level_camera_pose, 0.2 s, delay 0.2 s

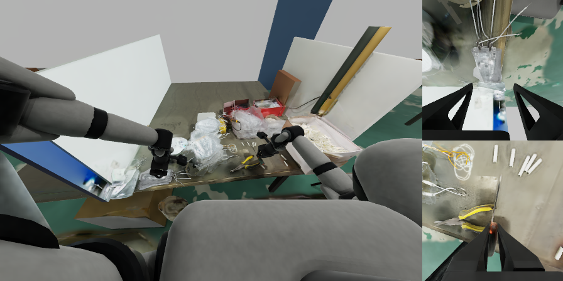R 279 567 424, -27 93 24, 92 18 34, 15. L -248 499 296, -34 94 -4, 10 0 -99, 79. Base. Camera 629, -1 72 70, 100 1 0
R570642356473593524592518534015 L438625324466594496510500401079 B500500500

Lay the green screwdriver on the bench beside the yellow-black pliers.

R581644356475594524593517532000 L438625324466594496510500401080 B500500499
